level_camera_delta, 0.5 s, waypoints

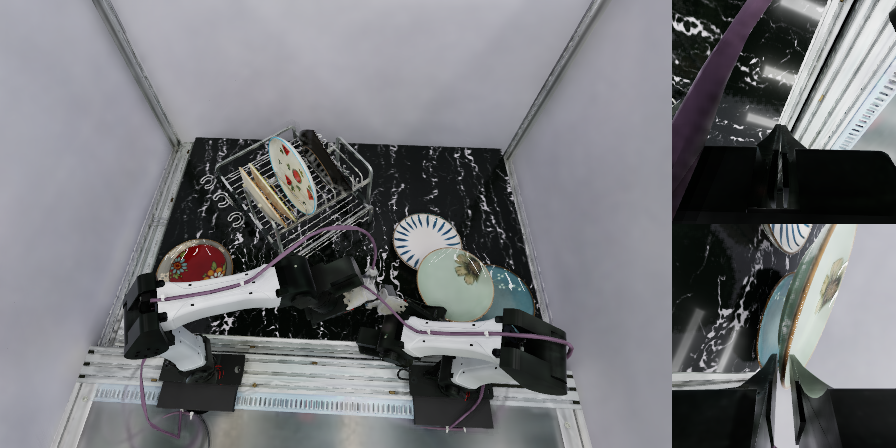R 255 880 276, 47 48 74, 33 -87 36, 7. L -23 836 258, 30 95 9, 28 0 -96, 0. Camera 994, 1 86 51, 100 -1 0

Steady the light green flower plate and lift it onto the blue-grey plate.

R588525508497537498493
